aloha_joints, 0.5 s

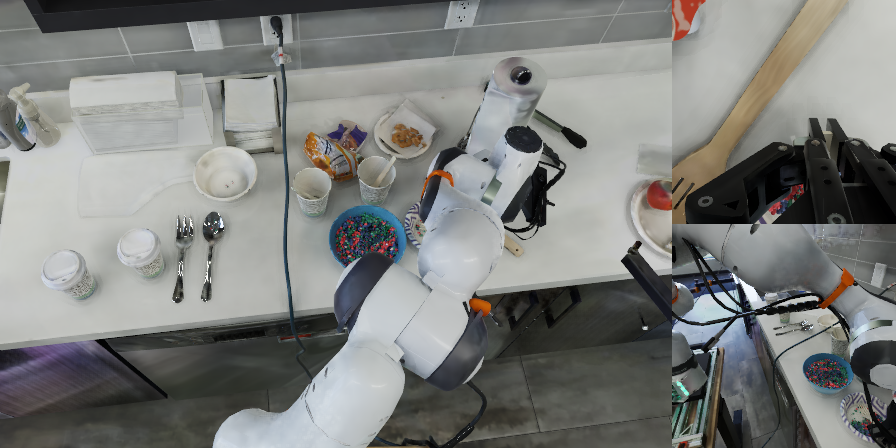R joints -47 38 13 -90 -10 128 -110, 557 -419 59, -1 -1 -100, -98 20 1, 10. Camera -56 -68 1268, 46 -1 -89, 0 -100 1
[-0.825, 0.671, 0.223, -1.572, -0.168, 2.227, -1.927, 0.11]

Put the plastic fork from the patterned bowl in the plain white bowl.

[-0.833, 0.631, 0.234, -1.576, -0.155, 2.197, -1.933, 0.00]
